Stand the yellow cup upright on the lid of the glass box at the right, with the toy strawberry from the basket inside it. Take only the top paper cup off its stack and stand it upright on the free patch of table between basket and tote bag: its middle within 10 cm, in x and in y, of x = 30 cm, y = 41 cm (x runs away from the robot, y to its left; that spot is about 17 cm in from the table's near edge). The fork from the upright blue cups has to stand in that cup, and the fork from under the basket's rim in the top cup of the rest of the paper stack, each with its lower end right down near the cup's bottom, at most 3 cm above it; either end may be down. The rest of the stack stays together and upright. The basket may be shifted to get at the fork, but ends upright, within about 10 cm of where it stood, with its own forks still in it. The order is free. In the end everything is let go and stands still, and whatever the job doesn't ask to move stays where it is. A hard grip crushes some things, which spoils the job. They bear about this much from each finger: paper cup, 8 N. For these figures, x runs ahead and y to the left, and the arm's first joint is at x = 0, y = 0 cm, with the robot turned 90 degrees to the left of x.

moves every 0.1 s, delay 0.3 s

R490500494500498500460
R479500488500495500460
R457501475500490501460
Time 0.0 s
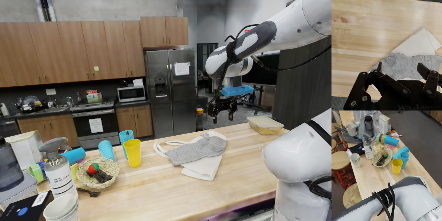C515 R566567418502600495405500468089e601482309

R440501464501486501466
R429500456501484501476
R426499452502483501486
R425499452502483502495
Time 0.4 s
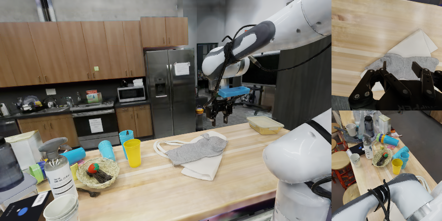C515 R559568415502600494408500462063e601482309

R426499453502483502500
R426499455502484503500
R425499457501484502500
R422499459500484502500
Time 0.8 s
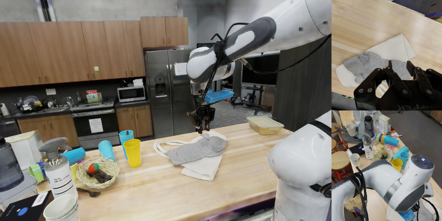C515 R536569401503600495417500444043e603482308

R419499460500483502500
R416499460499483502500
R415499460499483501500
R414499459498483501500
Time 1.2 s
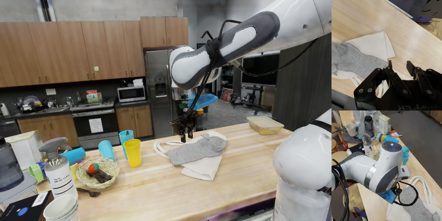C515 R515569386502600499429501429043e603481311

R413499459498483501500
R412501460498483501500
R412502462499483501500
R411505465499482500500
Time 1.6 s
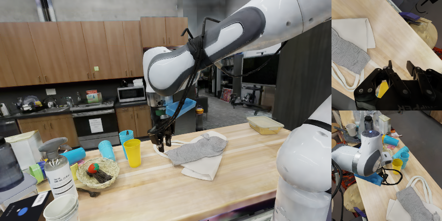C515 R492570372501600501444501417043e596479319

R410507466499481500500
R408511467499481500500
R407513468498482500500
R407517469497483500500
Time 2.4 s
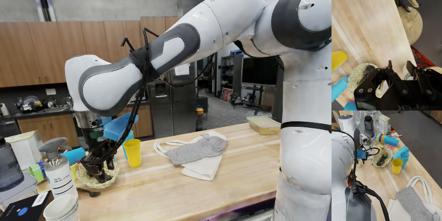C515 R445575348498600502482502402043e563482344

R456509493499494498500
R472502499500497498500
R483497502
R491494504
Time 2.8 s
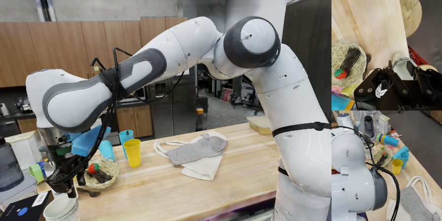C515 R426581341498600500495499400043e545493353

R494494505
R496494505
R497496503
R498499502
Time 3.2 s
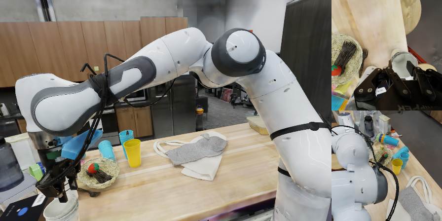C515 R422583340499600498497498400043e540497354

hold
hold
hold
hold
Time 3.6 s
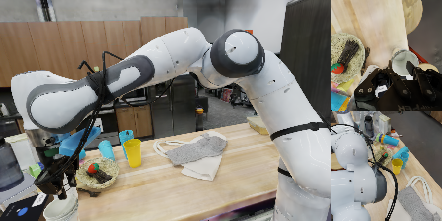C515 R421581341500600500497500400043e539498354

hold
hold
hold
R499500497
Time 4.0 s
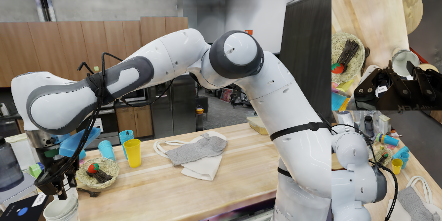C515 R421582341500600500497500400044e538498354

R498502495
R497503494
R496504494
R495505494
R495506494
R494506494
R493506493
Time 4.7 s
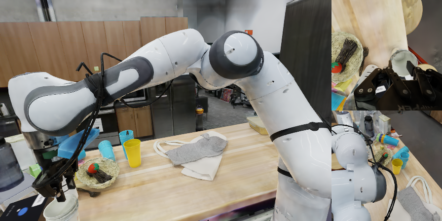C515 R420582339500600500498500400044e538499354

R493505494
R493506494
R494506494
R494506494
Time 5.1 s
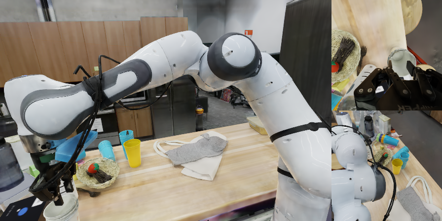C515 R419583338501600500500500400044e537500353

R495507495
R495508496
R496508497
R496509498
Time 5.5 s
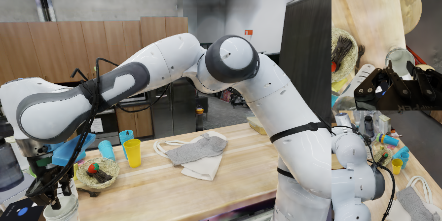C515 R418585336501600500500500400044e535501353

R495510498500503502500
R495509499500503502500
R496510498500503502500
R496511498500503502500
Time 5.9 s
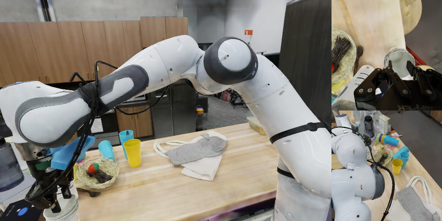C515 R418587335502600500500500400044e534502353

R497511498500503502500
R497512498500503502500
R498512499500502502500
R498511499500502502500
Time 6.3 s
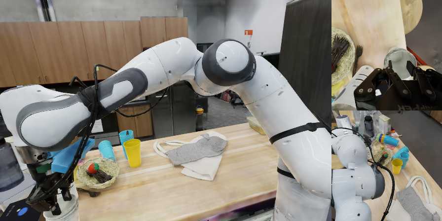C515 R418589335502600500500500400044e534503353

R499512498500502502500
R500512498500502502500
R500513498501502502500
R501514499501503502500
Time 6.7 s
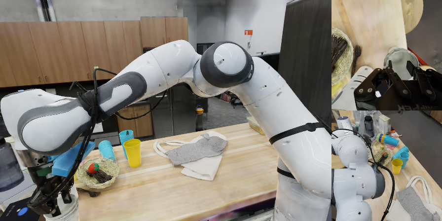C515 R417592335502600499500499400044e533504354

R501516498501503502500
R501518498500503501500
R502520498
R502523498
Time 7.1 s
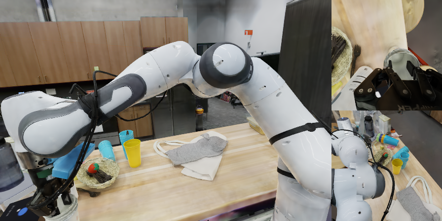C515 R417593335501600500500500400044e533504354

R502525498
R500500500500500500500
hold
hold
hold
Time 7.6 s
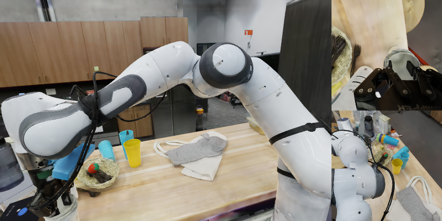C515 R417593335501600500500500400043e532504354

R500493500
R500486500
R500465500
R501446499
R502428498
R503418496
R504439494
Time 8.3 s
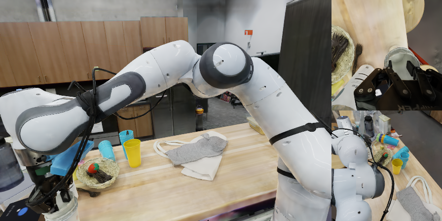C515 R416587337501600501500501400043e533503353

R503464494
R503488494497500500500
R502501494497500499500
R502503495497500499500
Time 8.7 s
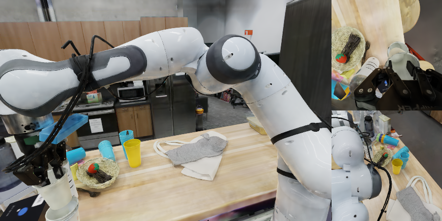C515 R416568337500600502500502400043e534501350

R502503495497500499500
R502501496
R501500497
hold
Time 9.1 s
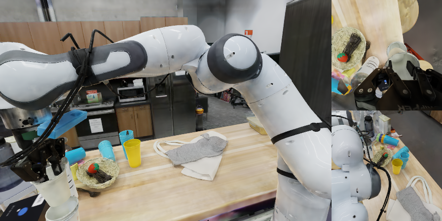C515 R416567336500600502500502400043e535501350

hold
hold
hold
R508500509500502500500
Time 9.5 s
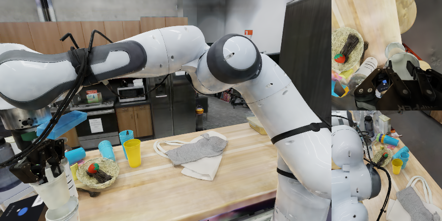C515 R417567335501600500500500400043e535501350

R517500517500504500500
R535501533500507501500
R550501546501510501500
R564501556502512501500
R573502560503513501500
R578503560504514502500
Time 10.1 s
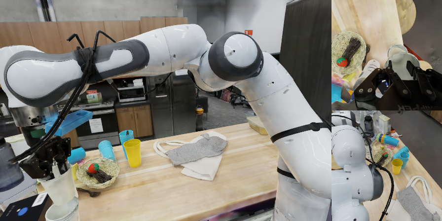C515 R420567340502600497495497400043e538498352

R580505560505514502500
R580507559505514502500
R579508559505514501500
R578512558505516501500
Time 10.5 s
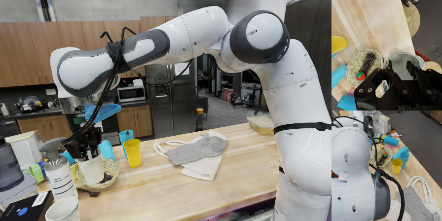C515 R436567359501600495483495402043e554488353

R575516557505517502500
R571526554504515502500
R568535551504513502500
R561548544503512501500
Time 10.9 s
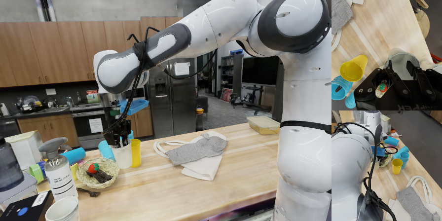C515 R457569378501600496468497405043e568480347

R554558537503512501500
R539555525503510501500
R528549515503507501500
R516537507503504501500
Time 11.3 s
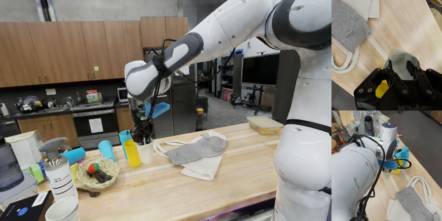C515 R475578395501600497455498411043e576478343

R508530503502502501500
R504525502
R502523502
R502517503
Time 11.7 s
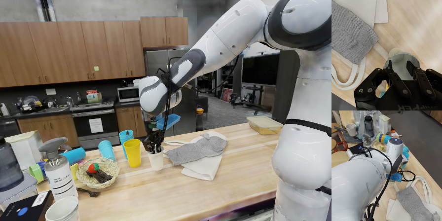C515 R483592400500600498449498414043e576478345

R502512503503501500500
R502507503503501500500
R503505503504501500500
R503504503504501500500
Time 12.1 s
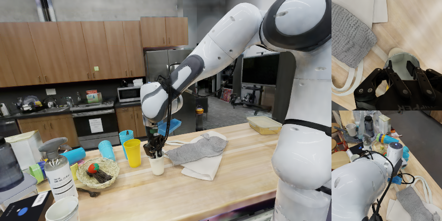C515 R483597399499600497449497414043e575479346

R503504503503501500500
R504504502503501499500
R503502501
hold
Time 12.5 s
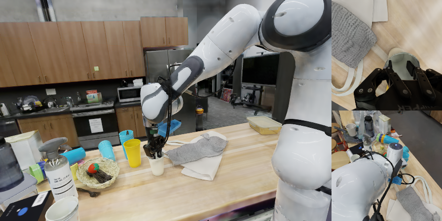C515 R483598400499600497449497414043e574479347

hold
hold
hold
R501500501500500500484
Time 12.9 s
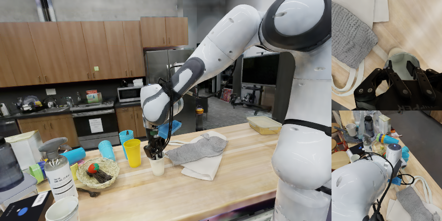C515 R483599400500600499448499415043e574479347

R501500501500500500484
R501500500500500500486
hold
R499498499
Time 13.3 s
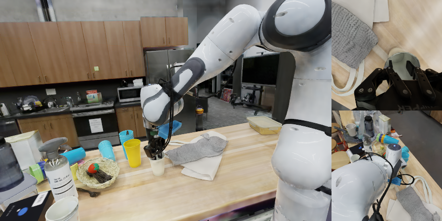C515 R484599400500600500448500415032e574479346

R500500500
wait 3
R500489500
R500479500
R500454500500500500509
R501432499499500499509
R492419503499503501507
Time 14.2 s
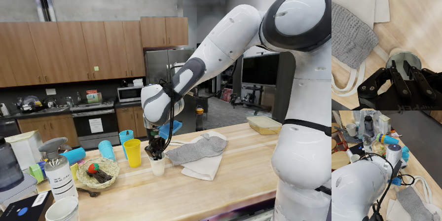C515 R484599400499600500448500415027e575478346

R484416506500506503500
R472429513503518507500
R462444519506529510500
R453460526508536512500
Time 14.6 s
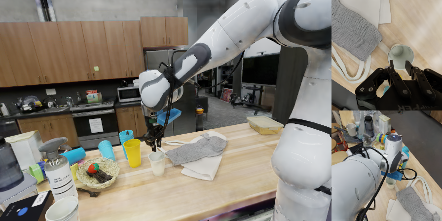C515 R483582402499600504446503416037e579477340

R446469533510539513500
R436479539507530510500
R428487543503520507500
R428497544499511504500
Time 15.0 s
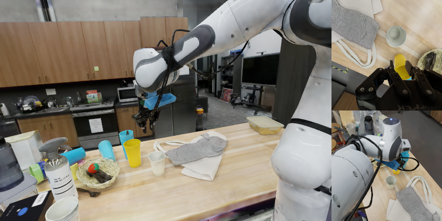C515 R474563408491598516425504434037e580477338

R432505544496506502500
R446510536495504500500
R457510526495502499500
R470507514495502499500
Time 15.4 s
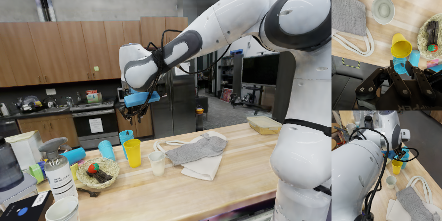C515 R457557418487595527413502451037e573479347

R481503506496501498500
R488501502497501498500
R493500500498501498500
R494502500498501498500
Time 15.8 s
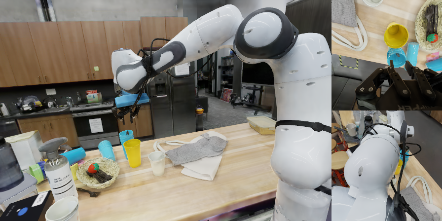C515 R446559426486596525412499453037e564484359

R495503500498501498500
R495503501
R496503502
R498502502
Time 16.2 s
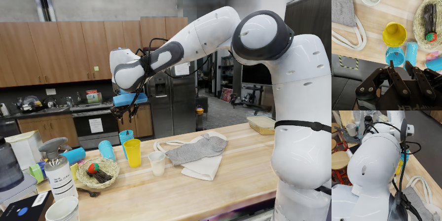C515 R446559425487596525412500453037e563485360

hold
hold
hold
R502499499
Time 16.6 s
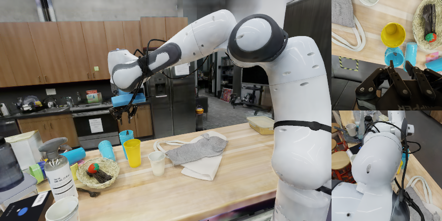C515 R444560426488597523411500454037e561486362

R502499499
R502499500
R502499500
R502499500
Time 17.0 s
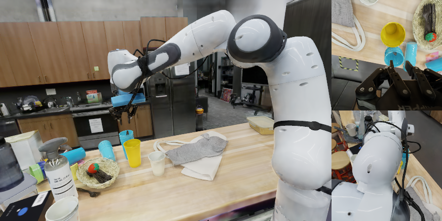C515 R444560426488597523411500454037e561486362

R502499499
R502499499
R502499499
R502499499
R502500499
R502501499
R502502499
R502502499
R502512501500497500500
